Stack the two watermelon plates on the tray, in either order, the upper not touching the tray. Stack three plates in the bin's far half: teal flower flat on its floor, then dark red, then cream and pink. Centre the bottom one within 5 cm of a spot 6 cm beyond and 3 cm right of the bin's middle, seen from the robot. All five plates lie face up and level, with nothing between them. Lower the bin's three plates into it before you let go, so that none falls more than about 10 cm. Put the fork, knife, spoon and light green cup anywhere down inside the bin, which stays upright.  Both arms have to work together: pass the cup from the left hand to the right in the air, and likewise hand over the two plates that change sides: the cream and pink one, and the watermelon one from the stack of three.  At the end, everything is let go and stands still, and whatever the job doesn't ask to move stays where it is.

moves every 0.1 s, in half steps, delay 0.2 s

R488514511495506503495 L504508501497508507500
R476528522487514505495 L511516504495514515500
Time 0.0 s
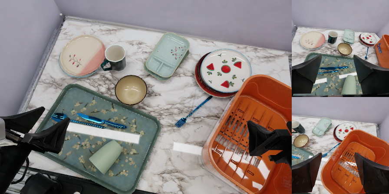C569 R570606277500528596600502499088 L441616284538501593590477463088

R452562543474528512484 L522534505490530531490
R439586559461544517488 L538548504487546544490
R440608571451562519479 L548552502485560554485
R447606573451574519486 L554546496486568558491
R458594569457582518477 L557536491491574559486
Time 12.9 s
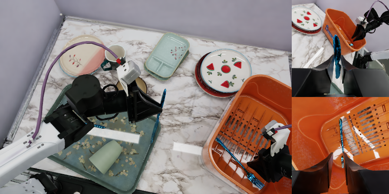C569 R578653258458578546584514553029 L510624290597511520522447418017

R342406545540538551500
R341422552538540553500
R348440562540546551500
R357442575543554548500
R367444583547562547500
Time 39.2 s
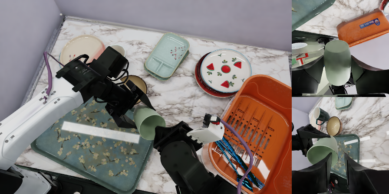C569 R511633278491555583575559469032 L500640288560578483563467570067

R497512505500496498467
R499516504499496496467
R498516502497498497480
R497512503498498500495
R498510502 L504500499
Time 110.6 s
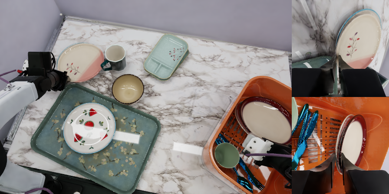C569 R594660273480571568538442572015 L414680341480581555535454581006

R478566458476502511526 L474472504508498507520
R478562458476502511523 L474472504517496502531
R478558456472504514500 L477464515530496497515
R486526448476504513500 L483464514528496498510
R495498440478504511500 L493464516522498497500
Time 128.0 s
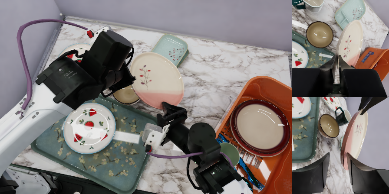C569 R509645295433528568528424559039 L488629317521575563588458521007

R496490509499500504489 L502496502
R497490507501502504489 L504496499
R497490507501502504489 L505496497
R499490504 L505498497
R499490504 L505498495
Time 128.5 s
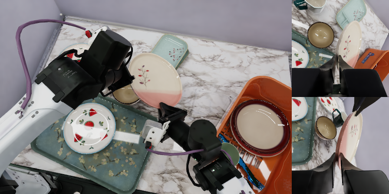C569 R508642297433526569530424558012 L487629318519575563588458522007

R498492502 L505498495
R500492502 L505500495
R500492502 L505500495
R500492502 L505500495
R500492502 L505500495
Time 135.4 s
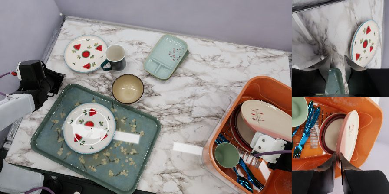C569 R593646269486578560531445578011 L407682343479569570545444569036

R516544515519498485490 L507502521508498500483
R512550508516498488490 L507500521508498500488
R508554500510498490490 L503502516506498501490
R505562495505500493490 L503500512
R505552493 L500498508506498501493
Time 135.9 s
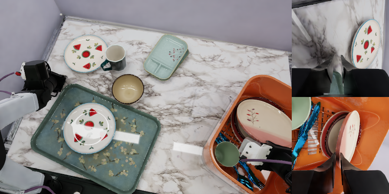C569 R595657271489573567526437573011 L408684345478568570546443569018

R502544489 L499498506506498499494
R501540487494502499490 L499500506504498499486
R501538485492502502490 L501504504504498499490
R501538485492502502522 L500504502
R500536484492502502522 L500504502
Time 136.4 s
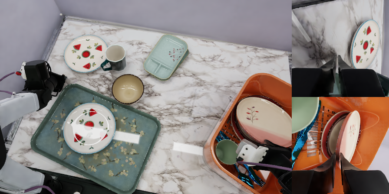C569 R595660272490570571523432570011 L408684346478567571546443568003

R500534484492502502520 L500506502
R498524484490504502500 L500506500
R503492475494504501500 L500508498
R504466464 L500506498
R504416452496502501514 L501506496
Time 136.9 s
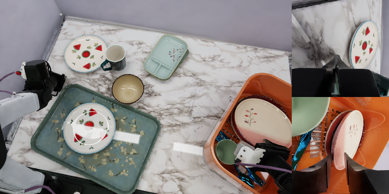C569 R595664270490571570523434571032 L408684347478566572545441567000

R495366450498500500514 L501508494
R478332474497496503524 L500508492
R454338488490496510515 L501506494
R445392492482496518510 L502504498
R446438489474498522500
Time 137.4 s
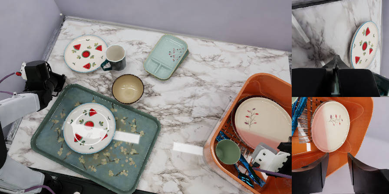C569 R600639268498566575519426565054 L408684346478566572545441568000

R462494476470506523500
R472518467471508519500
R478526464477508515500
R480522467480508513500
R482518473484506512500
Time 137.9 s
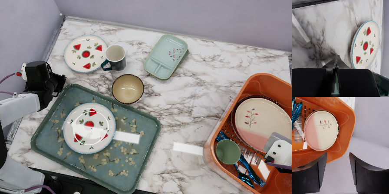C569 R596625272493567574519428567059 L408685346478566572545441568000

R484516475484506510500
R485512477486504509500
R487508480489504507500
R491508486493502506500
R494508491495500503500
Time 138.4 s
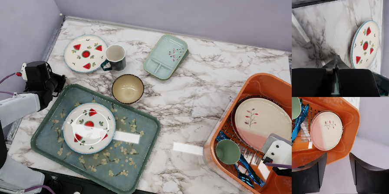C569 R594626269492571570523432570059 L408685346478566572545441568000

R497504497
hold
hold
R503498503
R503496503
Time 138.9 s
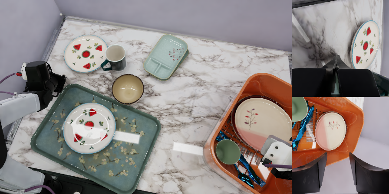C569 R593627267491573568525436572059 L408685346478566572545441568000

R501498504
R501498504
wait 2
R501498504
hold
L500480502500500500514
L502462502500502498508
L515444513495506485525
L528424526494510473516
L536418533497512466526
L538428524496512462513
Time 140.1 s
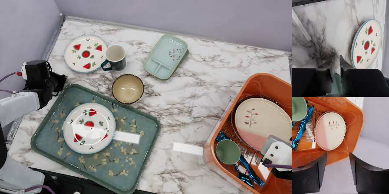C569 R593627268491573568525435572059 L409684347480569570544443569019

L527456502494508471509
L514474491493504479500
L506484489497502486500
L501482494500500490500
L498478498503500493500
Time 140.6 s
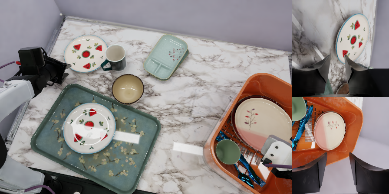C569 R593627268491572568524435572059 L414676351494572569540439568038

L496478499503500493500
L496478499
L498476502
L501476504
L501480506
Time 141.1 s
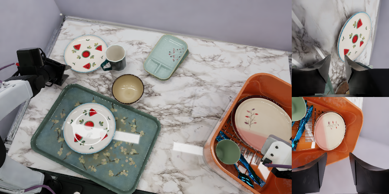C569 R593627268491572568524435572059 L414676350496574567538439569038

L501490506
hold
hold
hold
hold
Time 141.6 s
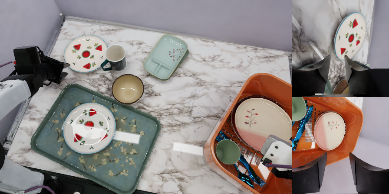C569 R593627268491572568524435572059 L414673351497572569538437568038

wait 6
L504516509
L509530521
L513542530
L514552536
L517550531
L517542531
L513532530
L510530528
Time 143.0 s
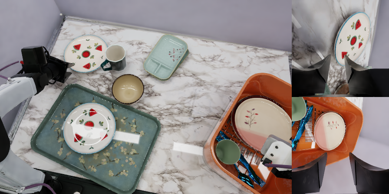C569 R593627268491572568524435572059 L416680355498573568537437568038

L509528521501498504490
L507526515500498502490
L507524513500498502482
L505524515500498502488
L505524511500498502490
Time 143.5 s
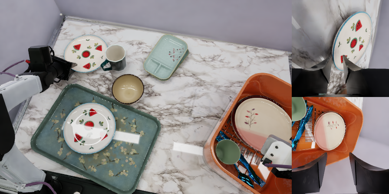C569 R593627268491572568524435572059 L417683358498572569537437568027

L504518509
L503514505500500502493
L503514503500500502494
L503514503500500502486
L503512503502500502489
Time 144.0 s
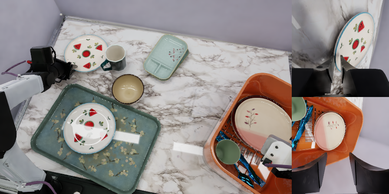C569 R593627268491572568524435572059 L417685359497573568537437569013

L503514503502500502493
L503514503502500502493
L503514503500500502493
L502512500
L501512496
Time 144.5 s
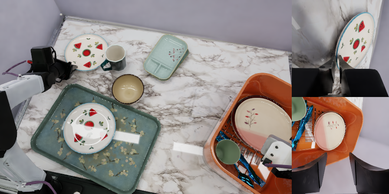C569 R593627268491572568524435572059 L417685359497572569537436568008

L501512494
L500512492
L498512492
L498512490
L498510490
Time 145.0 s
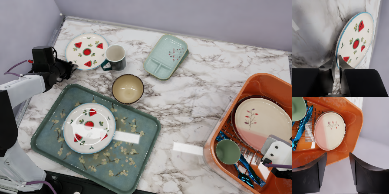C569 R593627268491572568524435572059 L418685360496571570537436567008

L498510490
L498510490
L498510492
L498510492
L498510492
L498494490
L498478490
L494450483496496499493
L491420477496492499493
L486388466496488501493
L482358465500484500493
L479332470508484500493
L478310476515484501494
L467312462518484518494
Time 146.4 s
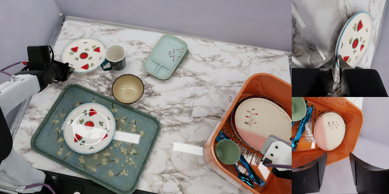C569 R593627268491572568524435572059 L416680352492578563535443575008

L455318444520484536494
L456336420520496545495
L465350407520514545495
L481368398517536531495
L493382395515552519495
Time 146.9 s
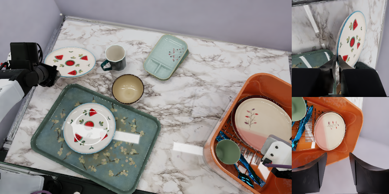C569 R593627268491572568524435572059 L410663336474580555539457581007

L505392403511564506495
L515402409511572495495
L530414415510580488495
L547428418507586484495
L565442422506590482495
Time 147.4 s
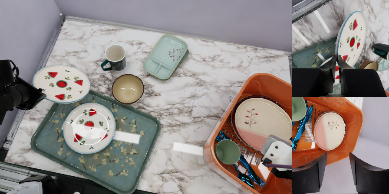C569 R593627268491572568524435572059 L407653311482583553563469571007

L574450426506592480495
L579454441510586479495
L582460453512578479495
L574460471516564480495
L566460483518550482495
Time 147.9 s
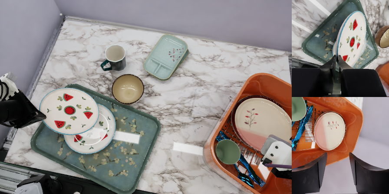C569 R593627268491572568524435572059 L413653292510591541586472542007

L557458498520536481495
L546458504520524481495
L537458510522516481495
L534458513522512481495
L534458513522510481495
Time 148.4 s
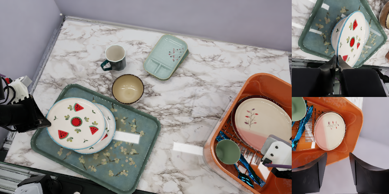C569 R593627268491572568524435572059 L418654287520592535593471524007

L534456513522508481495
L532458513520508481495
L528466514516506482495
L522476516511506485495
L516482515508504488495
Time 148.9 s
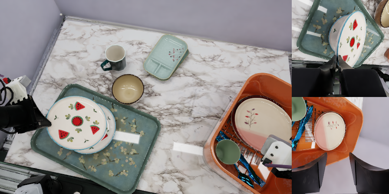C569 R593627268491572568524435572059 L420651287523589539593468520007

L511484514507504492495
L507488513505502497495
L502494510
L499500506
L498504502
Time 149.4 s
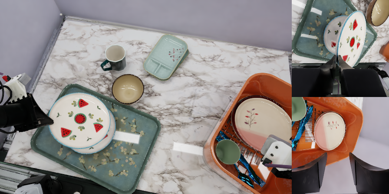C569 R593627268491572568524435572059 L423648288529586542591462516007

L498504500
hold
hold
hold
hold
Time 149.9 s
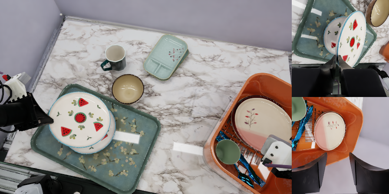C569 R593627268491572568524435572059 L423648289529586542591462516007

L498514498501500496495
L498528498500500492495
L500546498503504487495
L503566493502506483495
L506576489502508479495
L508572490503510479495
L509568494507512476495
L511568495507512476495
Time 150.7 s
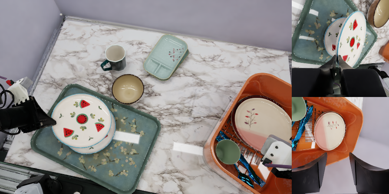C569 R593627268491572568524435572059 L422656289534583543588456515007

L513568493507512474495
L516568490507512474495
L518560490507512474495
L518554488507512476495
L517538486504510481495
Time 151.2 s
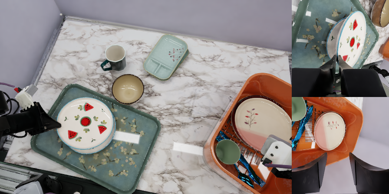C569 R593627268491572568524435572059 L421668289544578545583446511007

L516528482501508487495
L516518480498504490495
L516516478496504491495
L517516476494502491527
L515516474494502491527
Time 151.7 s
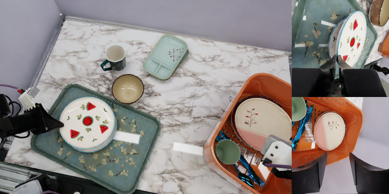C569 R593627268491572568524435572059 L421672291550572547580441505007

L515514474492502492523
L507512478491500496500
L495492477494500499500
L483476469
L466442458495500503511
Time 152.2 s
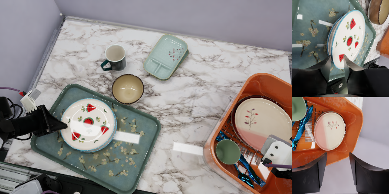C569 R593627268491572568524435572059 L422673289553571546578438505033

L456406457498502511511
L468372468499506525525
L489362470494508536518
L509390467486508538512
L507424468479502535500
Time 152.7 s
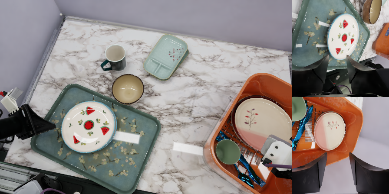C569 R593627268491572568524435572059 L417658286551570550579438506054

L495472468475494526500
L484498473476488520500
L477508480480490519500
L477508487485492518500
L478506493490494519500
